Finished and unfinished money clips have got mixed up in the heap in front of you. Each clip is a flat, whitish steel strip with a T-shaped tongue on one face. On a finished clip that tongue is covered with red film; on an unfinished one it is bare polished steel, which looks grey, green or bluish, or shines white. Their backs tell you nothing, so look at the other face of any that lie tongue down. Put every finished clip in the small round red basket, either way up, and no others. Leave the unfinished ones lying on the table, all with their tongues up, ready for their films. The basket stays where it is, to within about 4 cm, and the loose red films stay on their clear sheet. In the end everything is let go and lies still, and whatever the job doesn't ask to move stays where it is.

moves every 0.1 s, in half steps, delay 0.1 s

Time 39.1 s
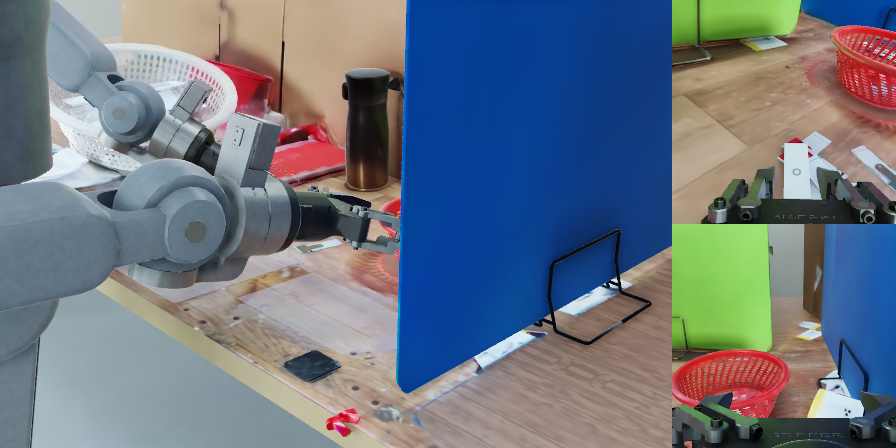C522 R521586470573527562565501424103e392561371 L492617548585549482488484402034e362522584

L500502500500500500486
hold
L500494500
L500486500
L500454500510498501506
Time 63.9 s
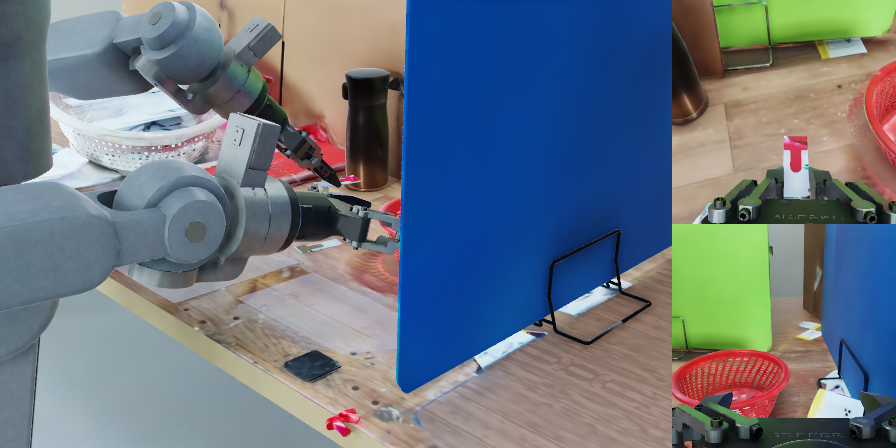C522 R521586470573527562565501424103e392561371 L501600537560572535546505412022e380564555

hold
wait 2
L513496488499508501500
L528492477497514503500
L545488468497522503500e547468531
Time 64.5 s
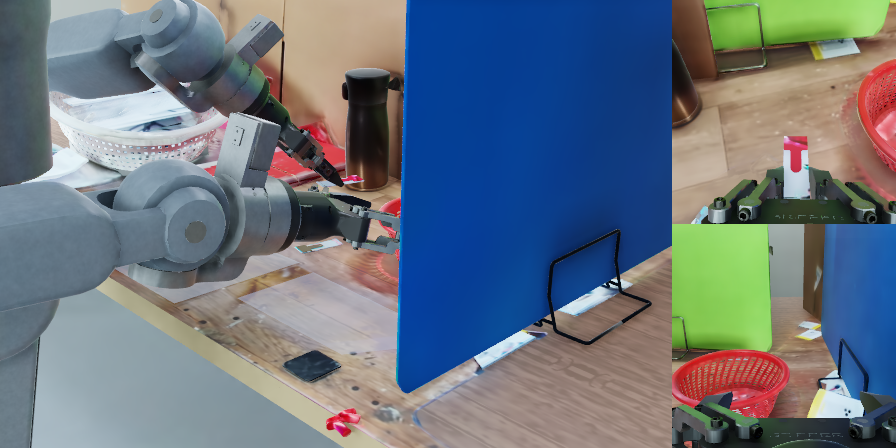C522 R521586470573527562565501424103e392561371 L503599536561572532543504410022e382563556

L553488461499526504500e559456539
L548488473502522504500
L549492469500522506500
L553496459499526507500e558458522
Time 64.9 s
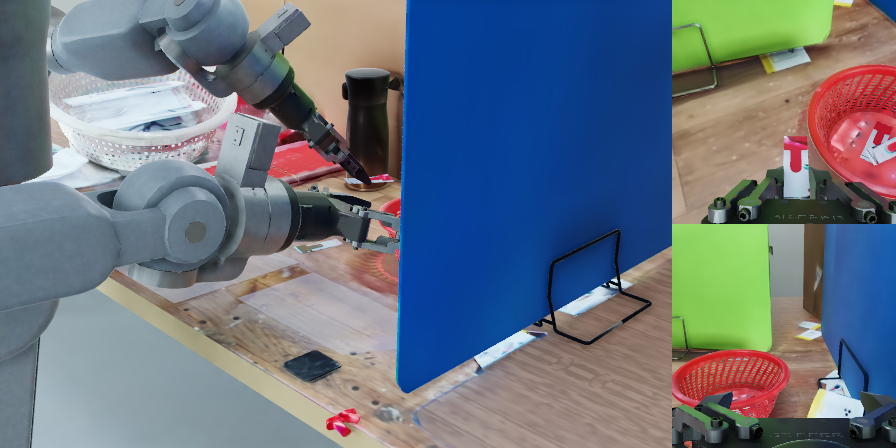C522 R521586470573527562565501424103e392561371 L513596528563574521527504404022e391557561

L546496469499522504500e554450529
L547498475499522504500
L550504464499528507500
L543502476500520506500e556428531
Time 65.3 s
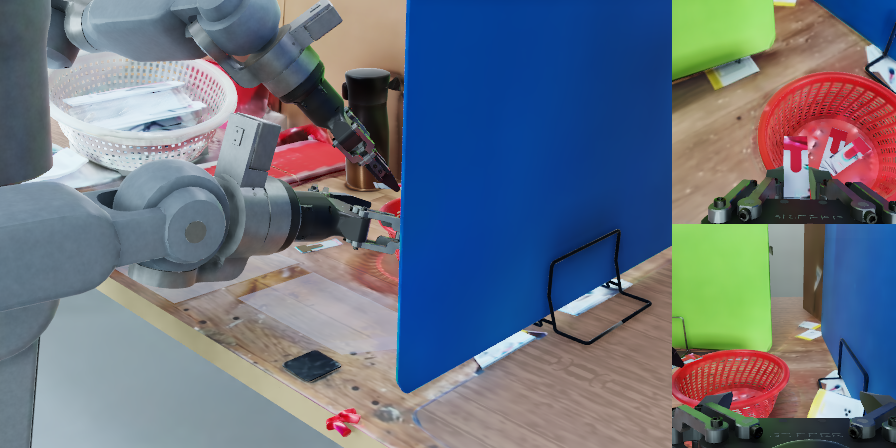C522 R521586470573527562565501424103e392561371 L523596519563577507509502400022e402548565

L543504482502520504500e557426524
L552512469500528506500
L542508483502518504500
L531530501502512504500e534456504
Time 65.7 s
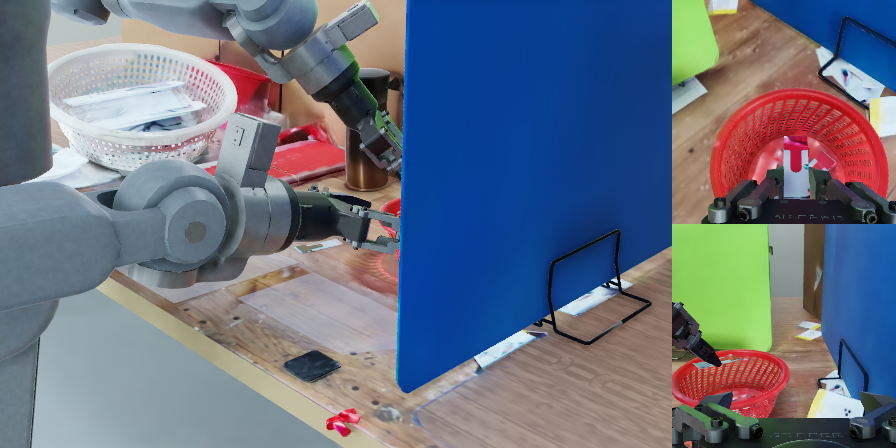C522 R521586470573527562565501424103e392561371 L532596511561579495491501400022e413535569

L528558496499516504500e535460499
L526552504502512504500
L520556510502508504500
L520564502500508503500
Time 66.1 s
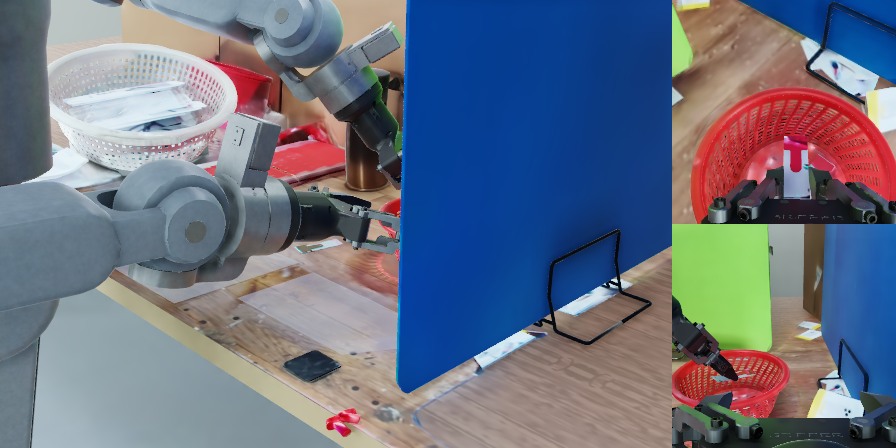C522 R521586470573527562565501424103e392561371 L537605509559580489481500402022e419529569

L512552508e525474496
L503534508e523464501
L503518511
L502514507500500500514
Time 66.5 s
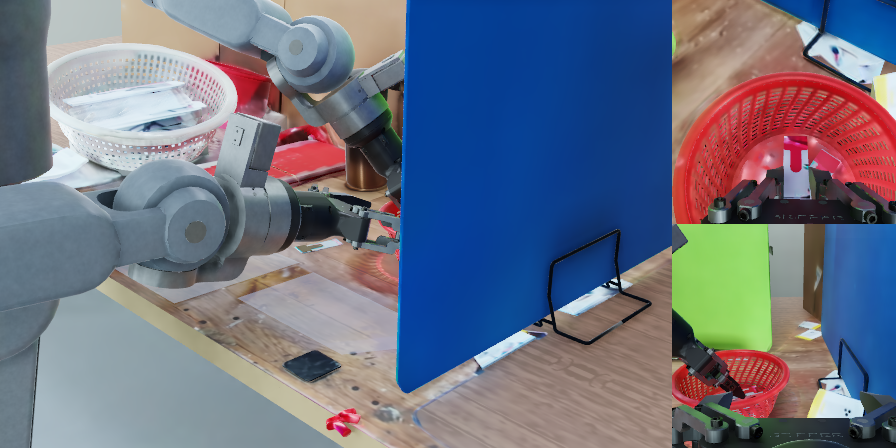C522 R521586470573527562565501424103e392561371 L539613509557581487478500402022e424525567

L499510504500500500514
L500504503500500500511e516464503
L499504501e521456503
L491478510
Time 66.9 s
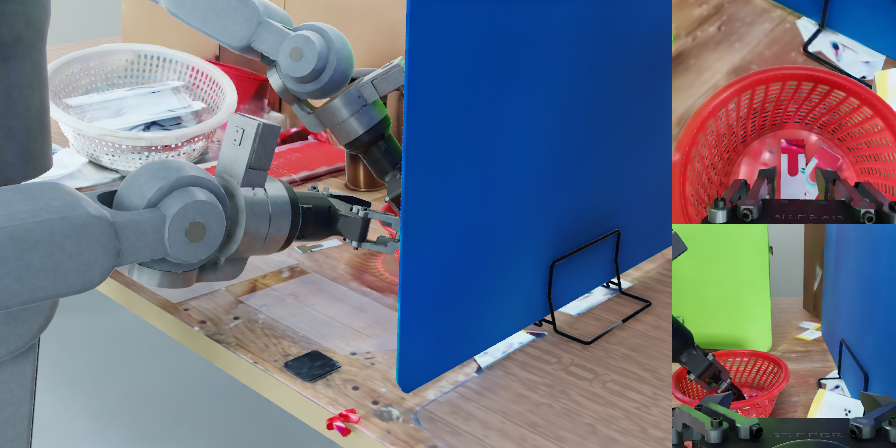C522 R521586470573527562565501424103e392561371 L539615509557581487478499402034e425523568

L479458511
L465436506
L460420502e477430535
L463426502e482424529
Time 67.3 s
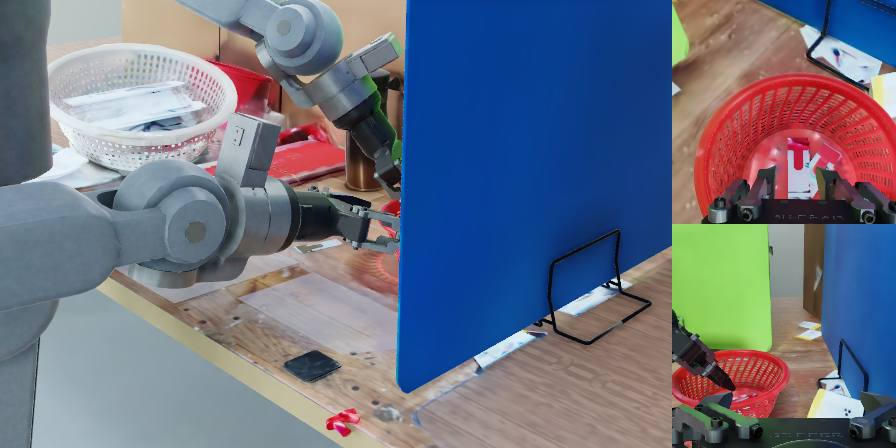C522 R521586470573527562565501424103e392561371 L535605511557581487478500402034e422516572

L468440503
L477474501
L490494499
L496502499
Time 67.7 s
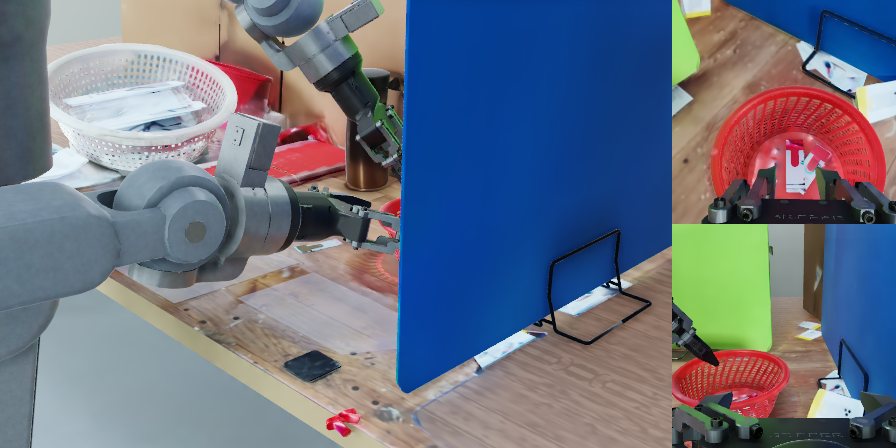C522 R521586470573527562565501424103e392561371 L530595512558581487478500403034e419508576

L496504502
L496504502
L497502500e506482500
Le506486500
hold
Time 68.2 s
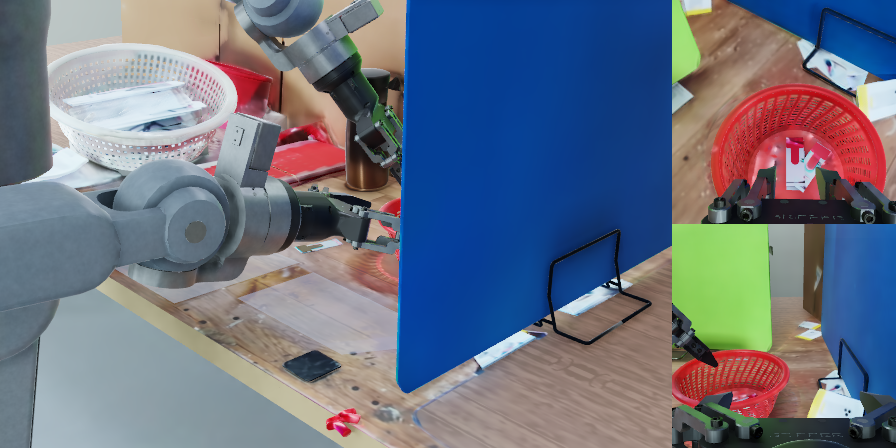C522 R521586470573527562565501424103e392561371 L530595512558581487478500402034e419506576

hold
hold
L486506506499498499540
L475508513500498497540
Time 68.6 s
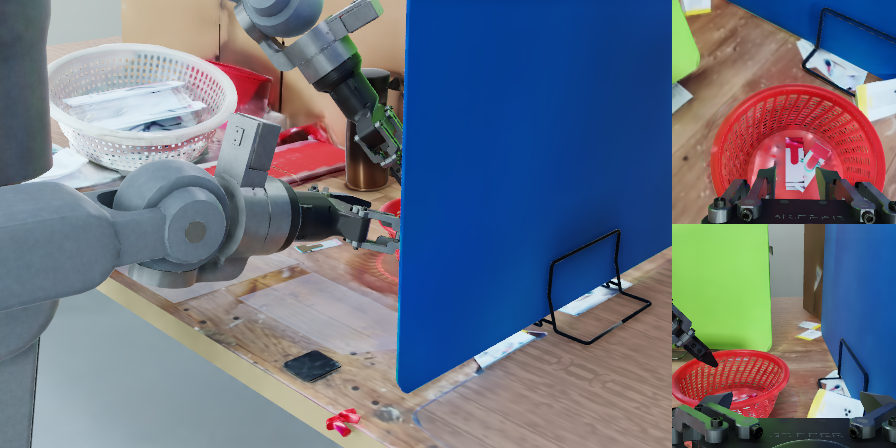C522 R521586470573527562565501424103e392561371 L529595512558581487478500402039e418506576

L453516525500496494534
L439520529499494492515e445498529
L442522523500494494505e453496523
L443518519500496494500
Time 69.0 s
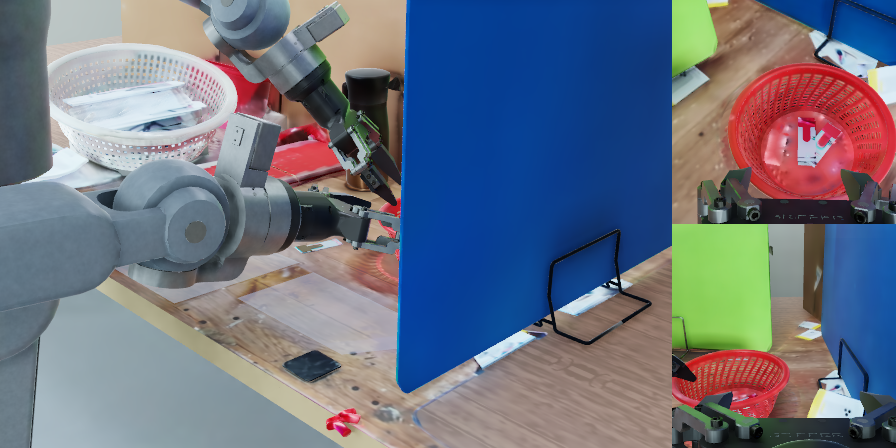C522 R521586470573527562565501424103e392561371 L521598517562578489482501402077e410507581

L442514526499494492500
L428526533498492493500
L455516514498496496500
L456516517498496496500
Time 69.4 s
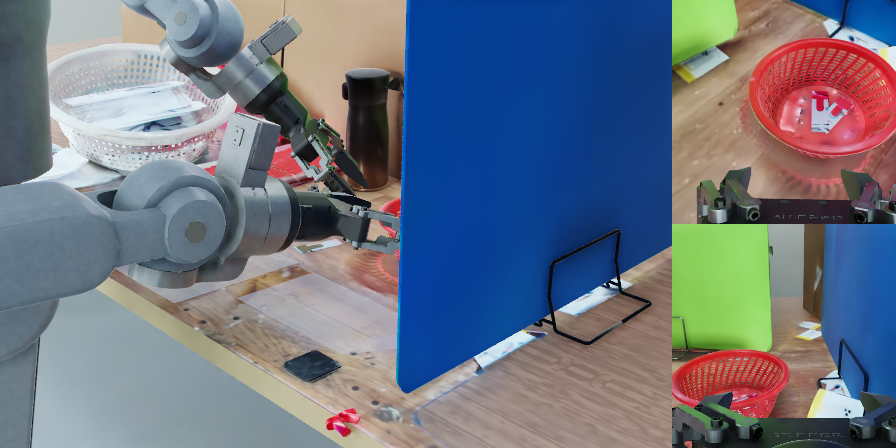C522 R521586470573527562565501424103e392561371 L510602523567574491486501401077e398508585

L449512524499494492500e431522511
L427528534498492493500e414526512
L455516514497494495500
L457514515498494496500
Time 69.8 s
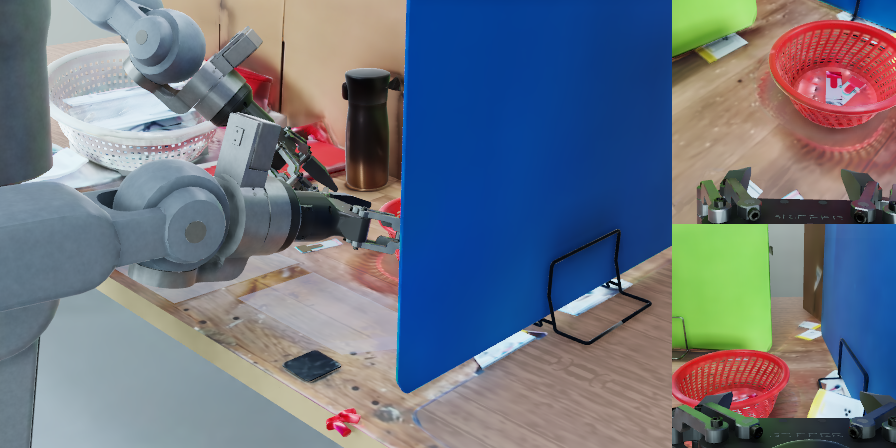C522 R521586470573527562565501424103e392561371 L500604528571570494490501401077e385511587

L448514523498494493500
L431526532498492493500
L454516518498496496500
L461514514500496497500
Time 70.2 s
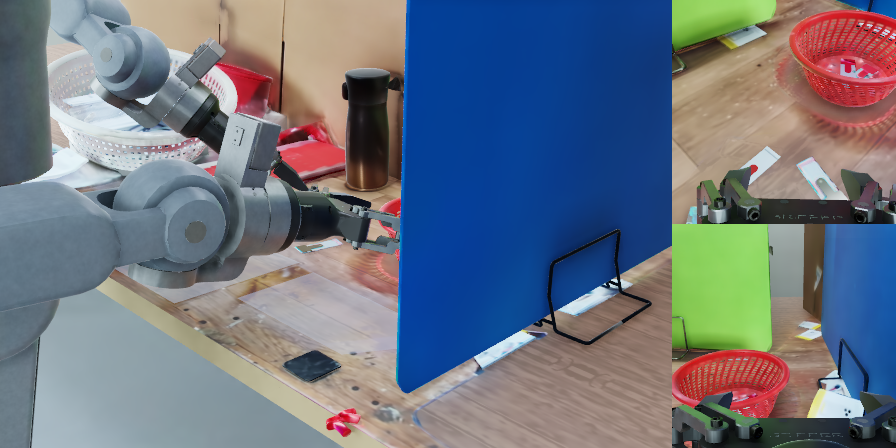C522 R521586470573527562565501424103e392561371 L490607533575566496494501400077e375512587

L467508516500496494500e454508497
L460518518e453508496
L471510514497496497500
L481504512
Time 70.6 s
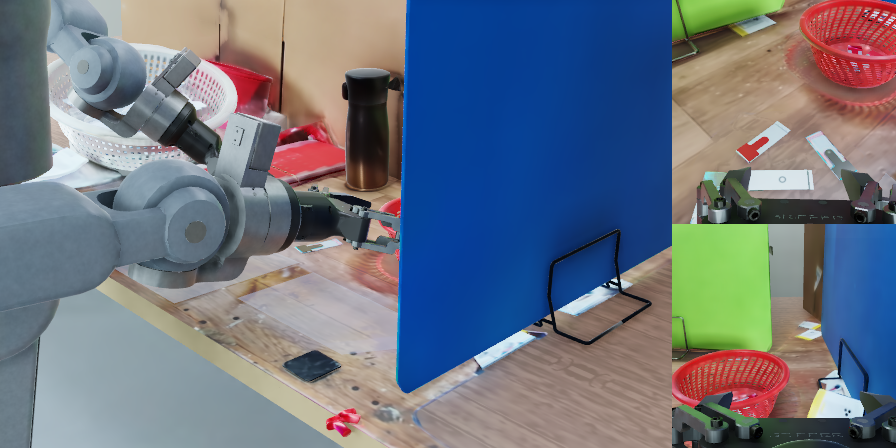C522 R521586470573527562565501424103e392561371 L484609536577564498496501400077e367513587

L483506507500498497500
L485506505
L485506505
L488506508500498500500
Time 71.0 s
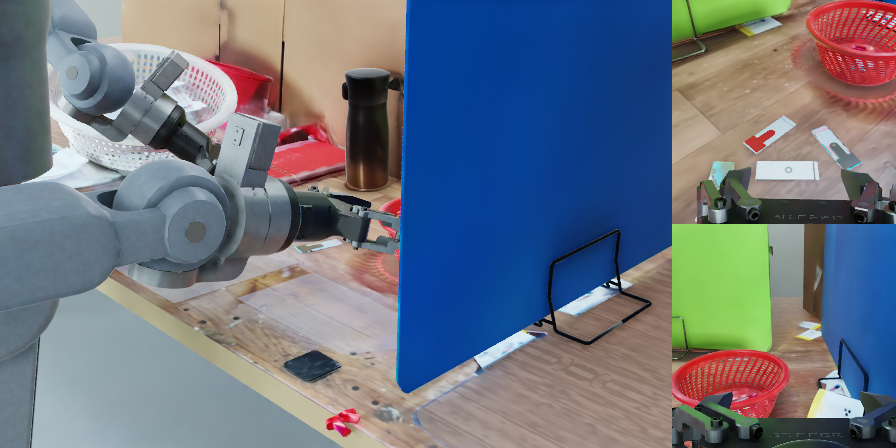C522 R521586470573527562565501424103e392561371 L481610538578563498498500400077e364512586

L489504506500498497500
L486506506
L486508506
L492504503
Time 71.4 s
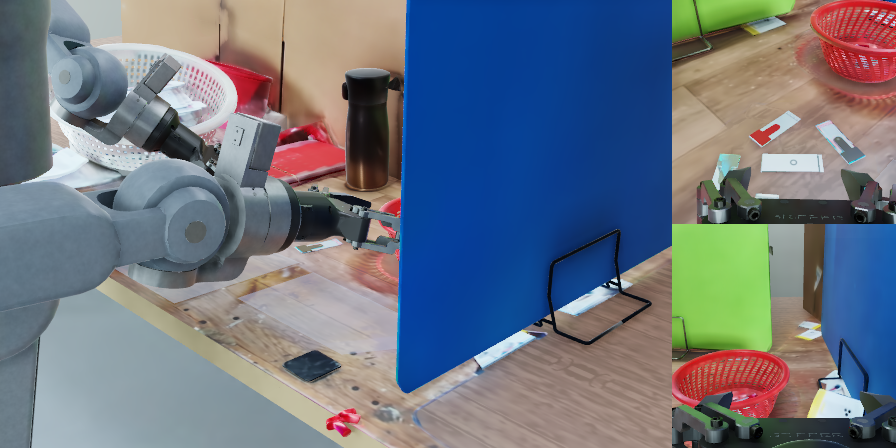C522 R521586470573527562565501424103e392561371 L479610539579562499498501400077e362512586

L496502502
hold
hold
L514510502
L531520501
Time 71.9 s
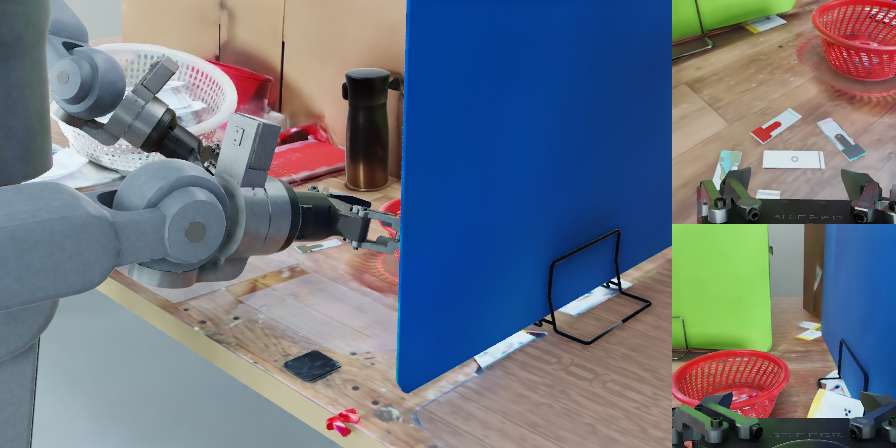C522 R521586470573527562565501424103e392561371 L478611539579562499498500400077e362513586

L547530504
L553534507
L536532508
L517528507
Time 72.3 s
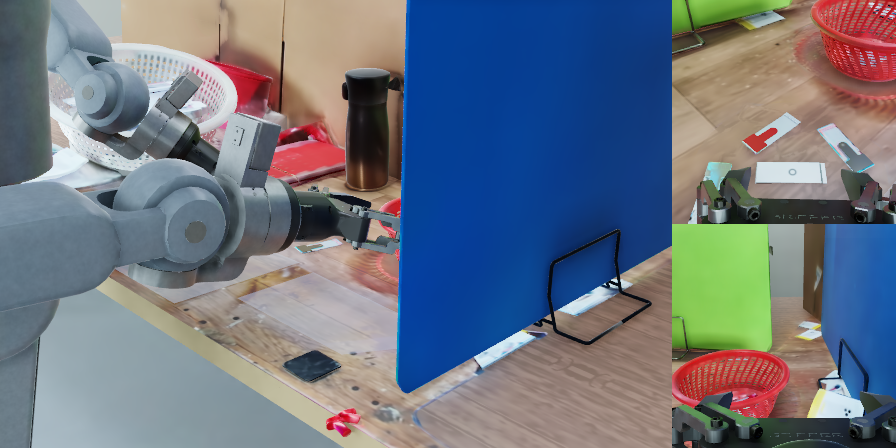C522 R521586470573527562565501424103e392561371 L487616538579562498498500400077e370517586

L505520507e501518496
L503512503e497514497
L502504504500498500481
L500502506500498500481
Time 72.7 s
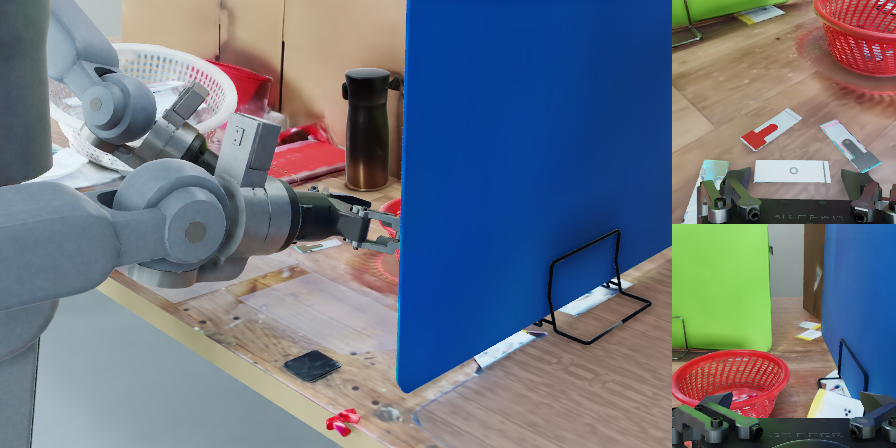C522 R521586470573527562565501424103e392561371 L488619538579562499498500400075e372520585

L500504506500500500486
L499504504500500500495
L498496506501500501495
L499488504501498501495
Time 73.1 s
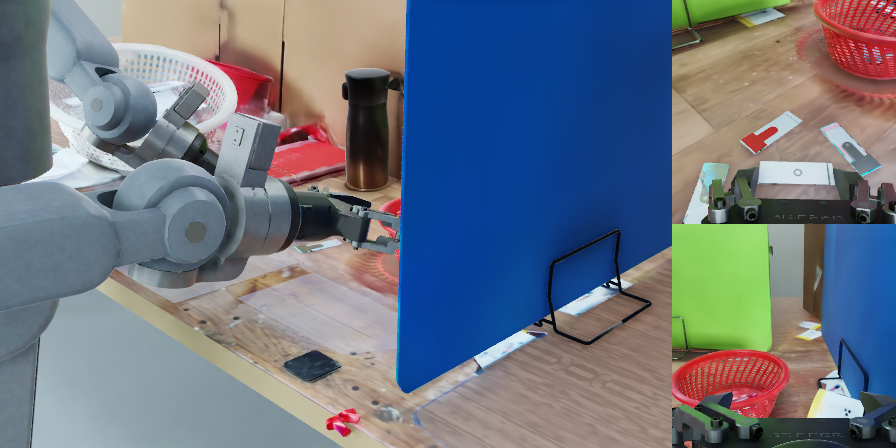C522 R521586470573527562565501424103e392561371 L488619538579561498498500400064e371519585

L500452503500500494505
L504418498499500486500
L507410498499500483500
L506418490499502483500
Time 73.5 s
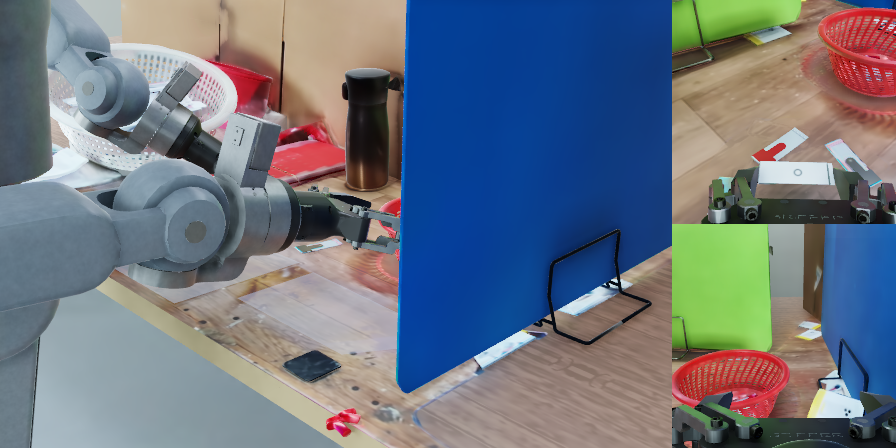C522 R521586470573527562565501424103e392561371 L488610540581558500499501400064e367516586

L505450494499502489500e470496498
L504478496e484506497
L501496496
L501496496
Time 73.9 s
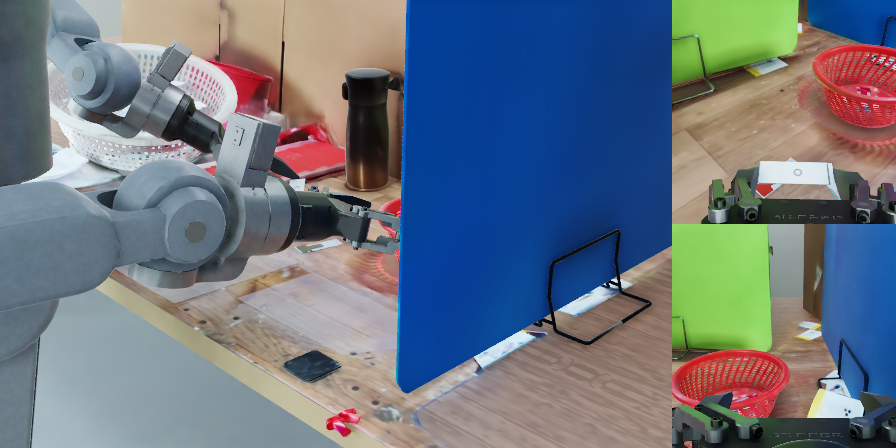C522 R521586470573527562565501424103e392561371 L488602539585553499499500400064e362515586

L503494497
L503496497
L501496499
hold
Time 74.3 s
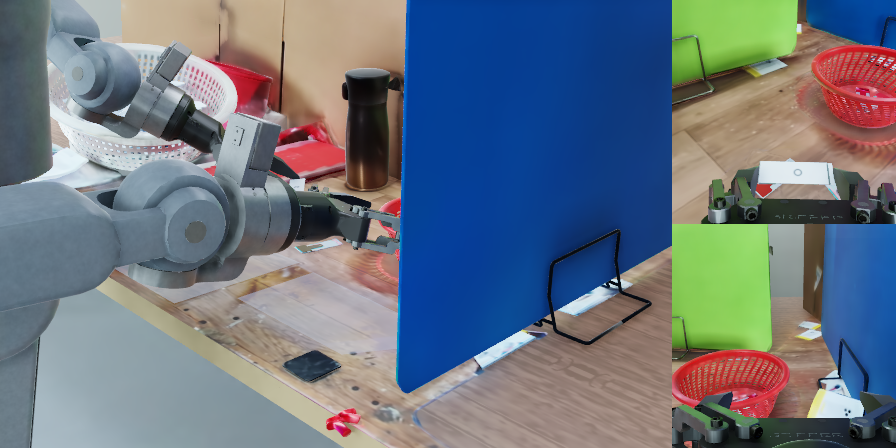C522 R521586470573527562565501424103e392561371 L488602539585553499499500400064e362515586

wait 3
L500500500521512500500
L500500500543526500500
L500502500564540500500
L500502500578548500500
L500502500582550501500e510492504
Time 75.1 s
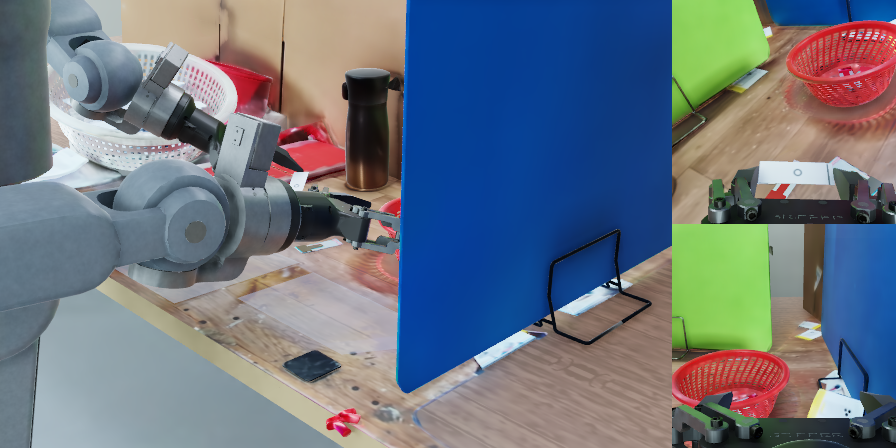C522 R521586470573527562565501424103e392561371 L488602539585553499477536410064e364513586

L500502500582552501500e509492502
L500500500582552498500
L499504501584550499500
L499504501584550499500
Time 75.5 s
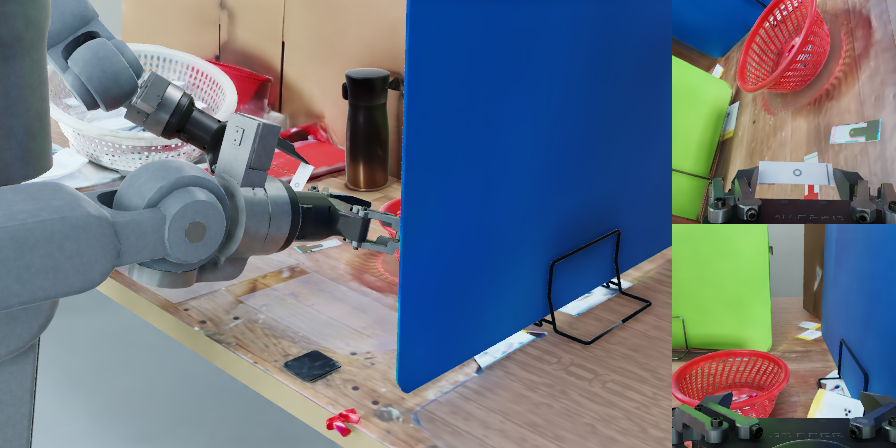C522 R521586470573527562565501424103e392561371 L488602539585553499451578461064e367509587

L501500501584552499500
L500502503585552501500e539466505
L500502503585552501500e538468502
L499502504582550501500
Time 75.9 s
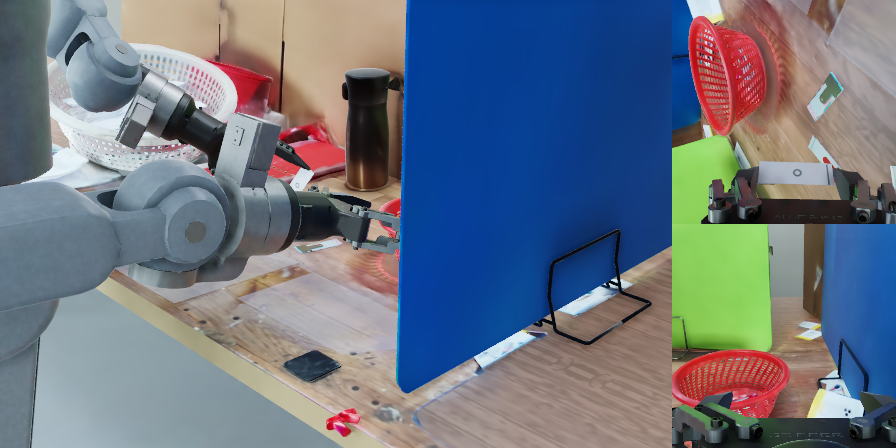C522 R521586470573527562565501424103e392561371 L488602539585553499451580534064e376502588

L499500501584550499500
L500498503584552499500e562454493
L497502500582552501500e557460490
L499502504569542500500
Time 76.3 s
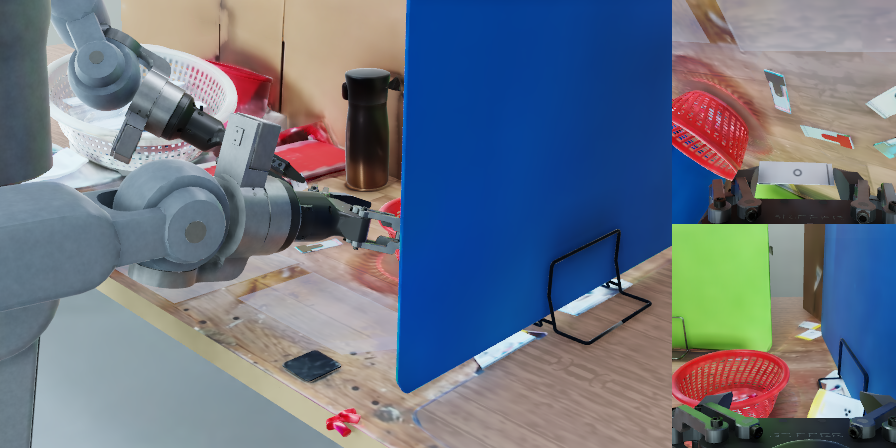C522 R521586470573527562565501424103e392561371 L489601539585553499475541588064e388494588

L499504501555534501500
L516510515531526501500e493502502
L534518528513520501500e458524511
L551522554508516497500
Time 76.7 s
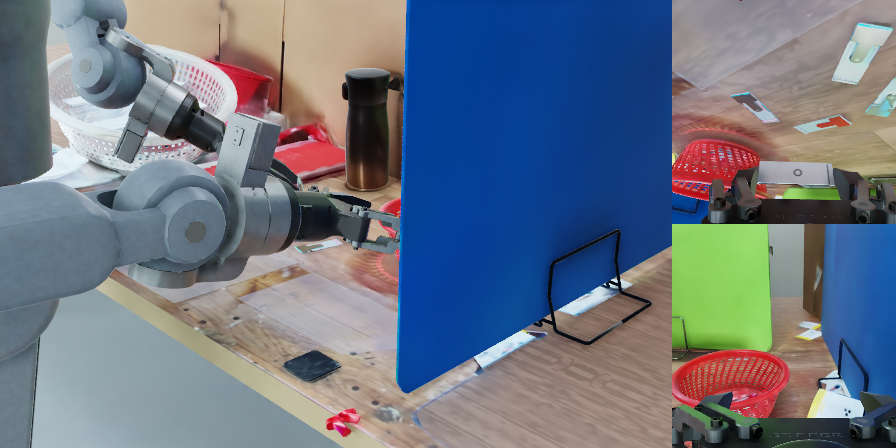C522 R521586470573527562565501424103e392561371 L490602539585553495499511599064e395490586

L557524550510520498500
L560524556511522499500e501520501
L541514539507512498500e489524503
L538518544507510498500
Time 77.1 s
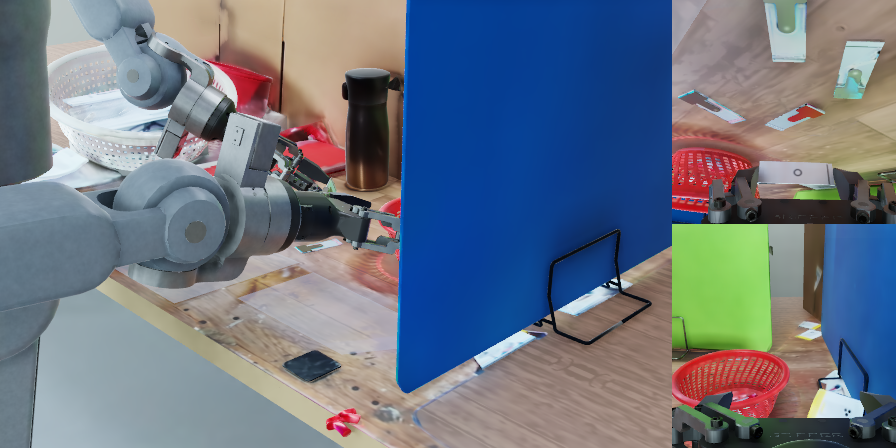C522 R521586470573527562565501424103e392561371 L501606547584553486513505599064e394493587

L543528536507518501500
L556526552510520498500
L541534542507512498500e517536496
L523546531506506500500e508546497
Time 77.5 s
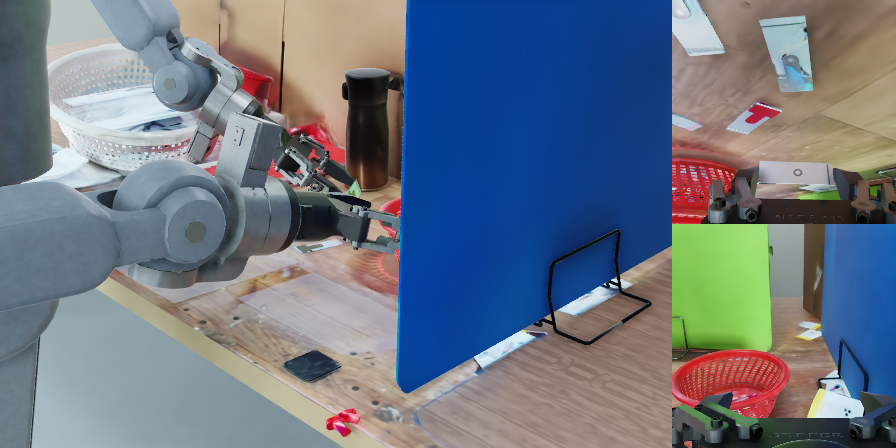C522 R521586470573527562565501424103e392561371 L509611553582552478525501597064e397497586

L506538514
L502522510
L503506503500500500515
L501504499500500500515
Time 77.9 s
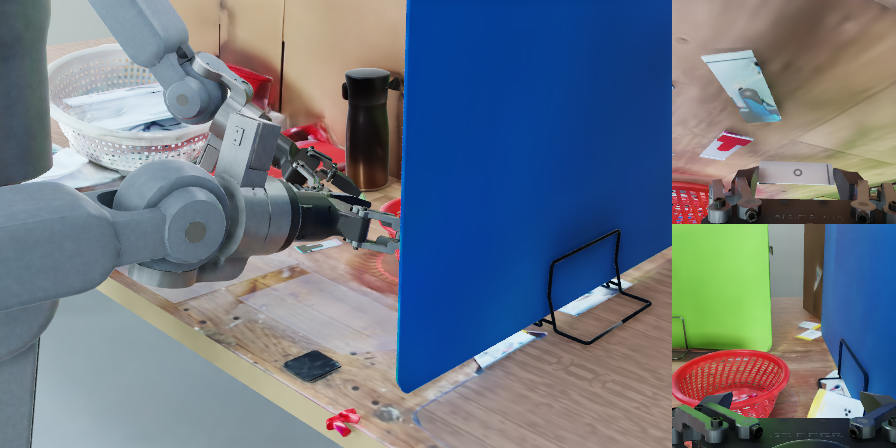C522 R521586470573527562565501424103e392561371 L511616556582553478527499596065e398502585

L503502500500500500512
Le487512502
L499486501e476502506
L490474505
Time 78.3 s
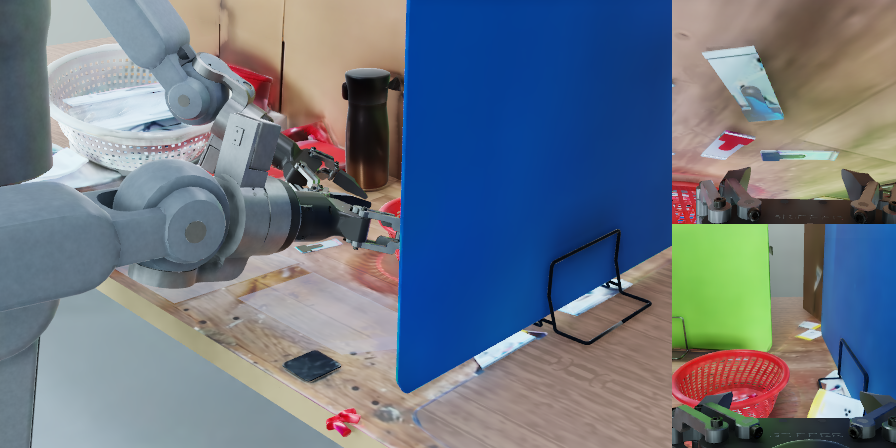C522 R521586470573527562565501424103e392561371 L511616556582553478527499596078e397503585

L489452501
L489438498
L490446499
L491458498
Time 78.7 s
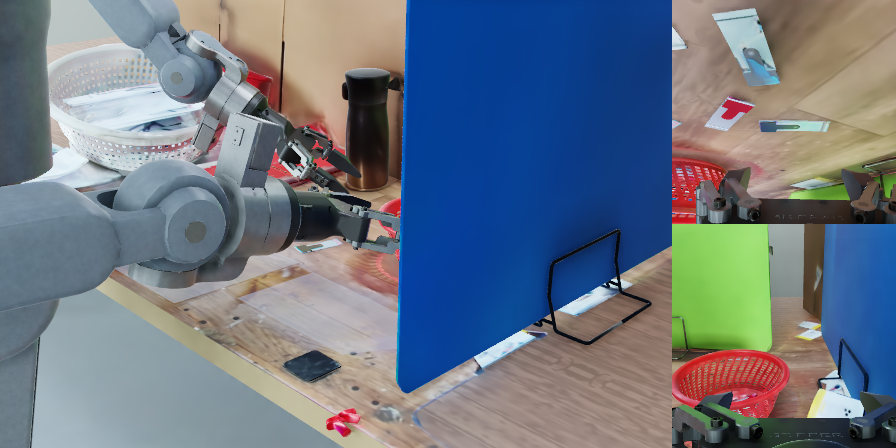C522 R521586470573527562565501424103e392561371 L509607557582553478526499597078e391498587

L493480496
L497492497
L497502497
hold
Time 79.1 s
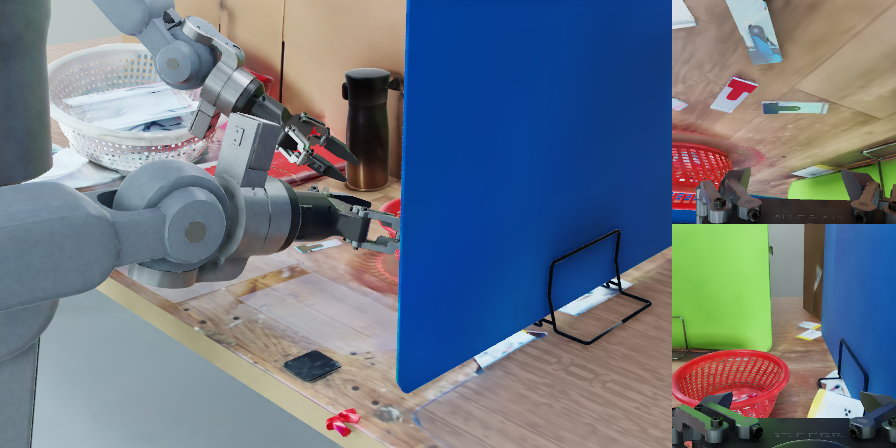C522 R521586470573527562565501424103e392561371 L509603557582553478526500596078e388495588

hold
L499500499478488507500
L499500499457472512500
L501500501433456518500
L500500497416448522500
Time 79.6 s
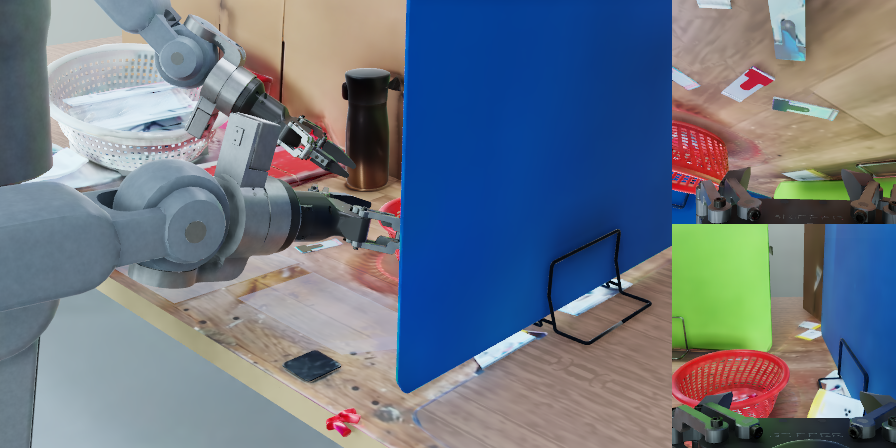C522 R521586470573527562565501424103e392561371 L508603557582553478511523597078e386497588

L501500499412444524500
L501500501414442525500
L501498499413444522500e462544498
L500500500413444522500e462546498
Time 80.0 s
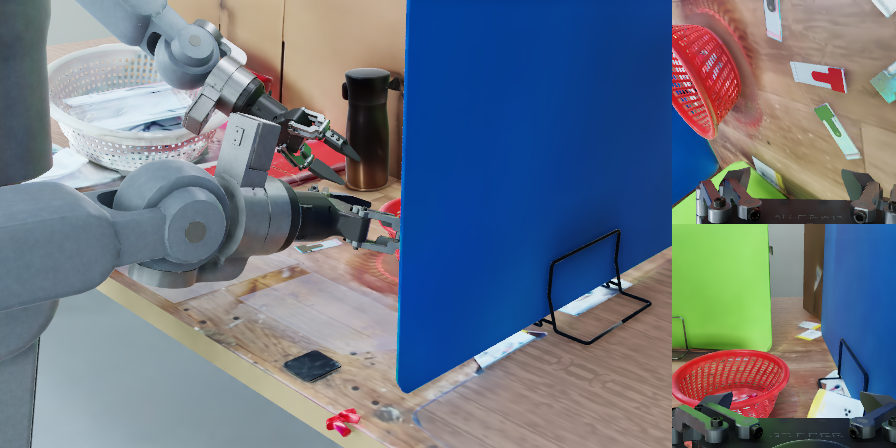C522 R521586470573527562565501424103e392561371 L508603557582553477468574559078e380503588

L497504500411444525500
L500500500412444524500
L502500504414442525500
L499502501414444525500
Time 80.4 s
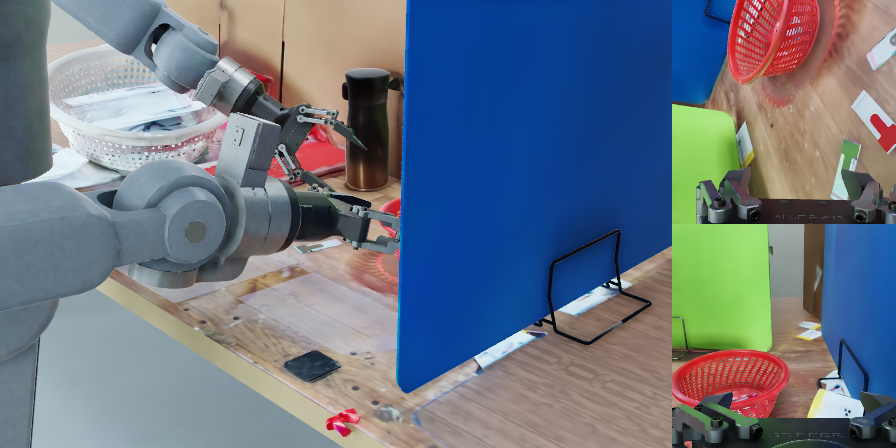C522 R521586470573527562565501424103e392561371 L508603557582553477443581485078e374510587

L500498497412444524500e473536492
L499500499412444524500e471540490
L499502499429454520500
L499502499446464516500
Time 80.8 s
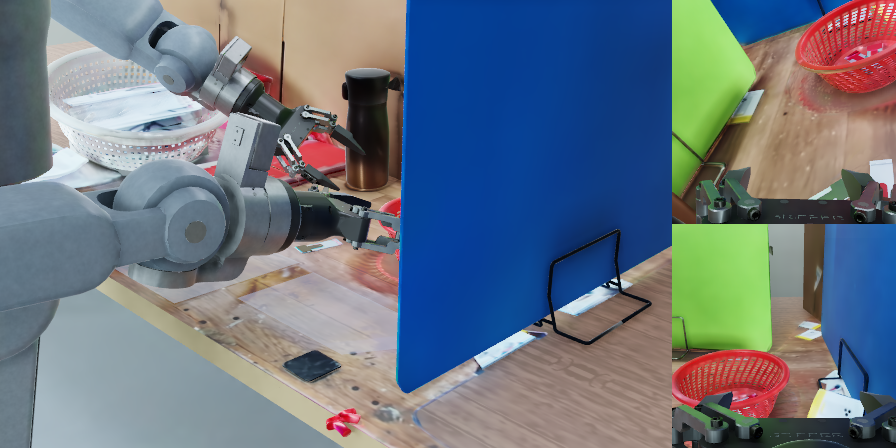C522 R521586470573527562565501424103e392561371 L508603557582553477452540422078e370516586

L494502498471486512460
L487504494491504508460
L476510497498514514467
L469516496498520520485
